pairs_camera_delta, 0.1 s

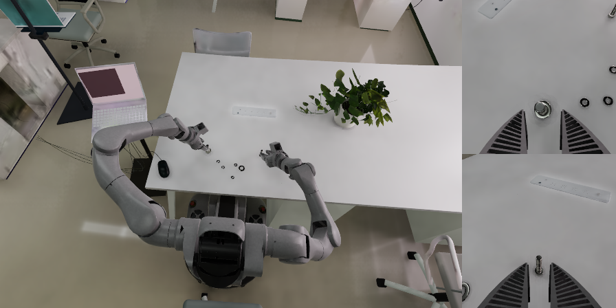R 192 -4 1431, -28 -20 94, 92 -32 21, 29. L -149 -50 1414, 29 19 94, 55 77 -33, 49. Camera 1293, 3 -51 -86

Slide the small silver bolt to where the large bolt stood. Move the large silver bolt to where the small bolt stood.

R: position x=+0 y=+1 z=+0 rotation rx=-0.1 ry=-0.2 rz=+0.1 grip=+1 | L: position x=-6 y=+8 z=-3 rotation rx=+5.8 ry=+4.7 rz=-7.3 grip=+1
